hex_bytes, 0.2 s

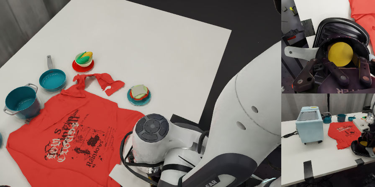R 26 791 231, 0 100 0, -81 0 59, 65. Camera 847, 0 82 58, 100 0 0

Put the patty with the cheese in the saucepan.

8007FE8008037F87F91FB
